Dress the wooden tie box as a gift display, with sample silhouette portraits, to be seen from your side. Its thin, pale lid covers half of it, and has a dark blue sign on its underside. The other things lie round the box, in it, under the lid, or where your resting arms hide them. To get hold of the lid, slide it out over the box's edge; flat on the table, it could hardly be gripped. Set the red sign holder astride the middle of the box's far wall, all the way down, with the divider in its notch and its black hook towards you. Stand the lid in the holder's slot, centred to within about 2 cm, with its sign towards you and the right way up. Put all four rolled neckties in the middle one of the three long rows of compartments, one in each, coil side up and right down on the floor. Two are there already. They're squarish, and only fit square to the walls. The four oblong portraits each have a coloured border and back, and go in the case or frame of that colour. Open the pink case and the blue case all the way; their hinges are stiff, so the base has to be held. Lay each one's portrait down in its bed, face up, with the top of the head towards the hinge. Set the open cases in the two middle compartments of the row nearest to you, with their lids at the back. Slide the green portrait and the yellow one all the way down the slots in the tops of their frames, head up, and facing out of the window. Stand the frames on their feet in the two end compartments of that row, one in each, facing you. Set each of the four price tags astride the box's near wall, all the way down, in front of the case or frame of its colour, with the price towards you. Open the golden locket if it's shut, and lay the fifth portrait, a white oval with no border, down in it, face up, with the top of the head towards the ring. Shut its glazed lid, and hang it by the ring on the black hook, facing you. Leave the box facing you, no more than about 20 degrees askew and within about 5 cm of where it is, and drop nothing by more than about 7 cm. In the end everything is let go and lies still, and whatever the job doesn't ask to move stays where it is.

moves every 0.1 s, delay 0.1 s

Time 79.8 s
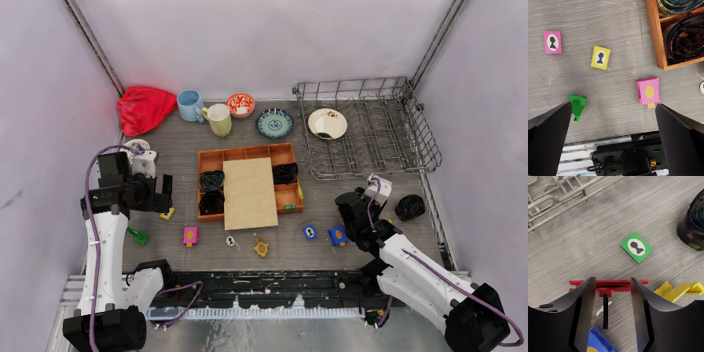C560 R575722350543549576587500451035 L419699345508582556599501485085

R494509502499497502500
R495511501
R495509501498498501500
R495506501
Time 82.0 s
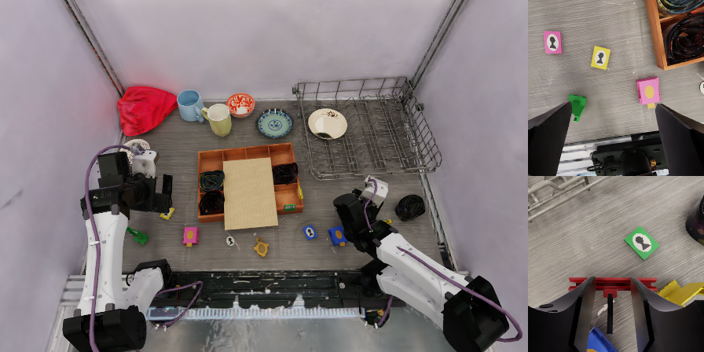C560 R574726351541550576588500452035 L419699345508582556599501485085

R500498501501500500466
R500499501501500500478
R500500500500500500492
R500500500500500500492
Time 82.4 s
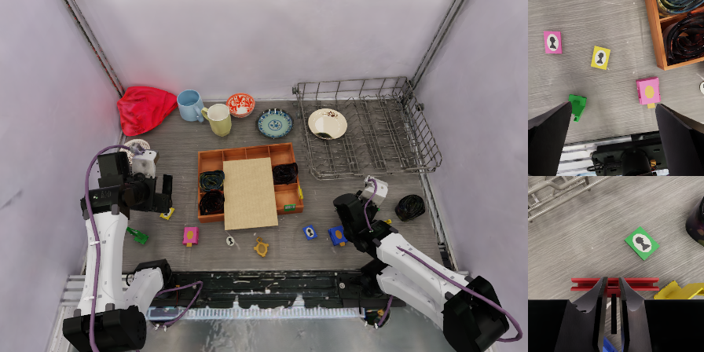C560 R574726351541550576588499452010 L419699345508582556599501485085

R500499500500500500492
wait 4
R498487501
R496474503500499500492
R487459512500497500492
R480451518499495500492
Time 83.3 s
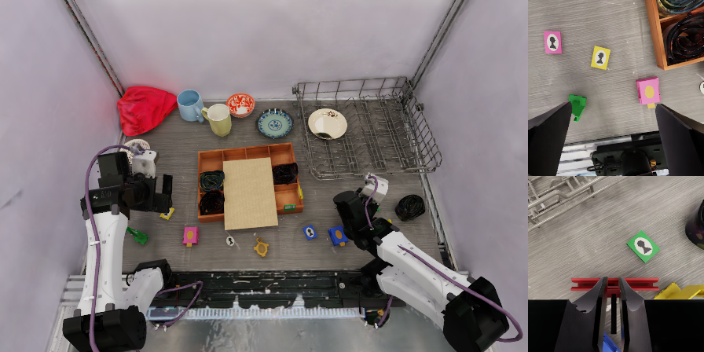C560 R573723352541550576588500452010 L419699345508582556599501485085

R474451523497493499492
R471455524495492497492
R469459525494491497492
R467459525494491497492
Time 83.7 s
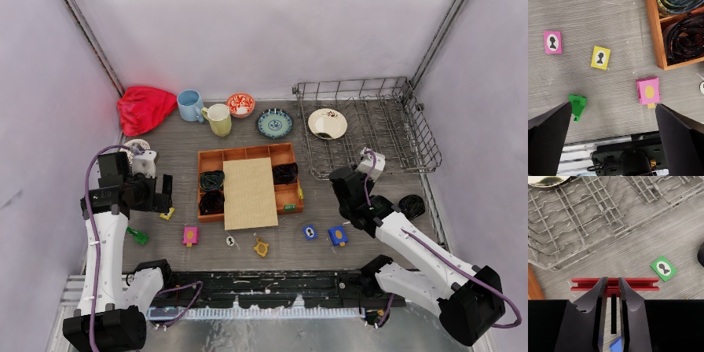C560 R564703362536548580590504458010 L419699345508582556599501485085

R465457526496491498492
R463458526496491498492
R462462526496491497492
R461465526495491497492
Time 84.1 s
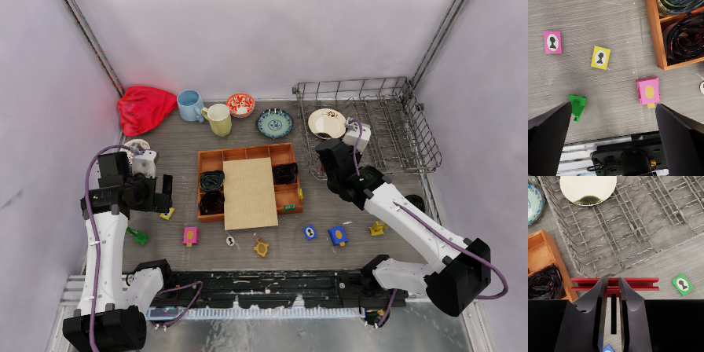C560 R552687373529549582594503465010 L419699345508582556599501485085

R463473524495491497492
R465480521495491497492
R468487518496492497492
R466492518496492497492
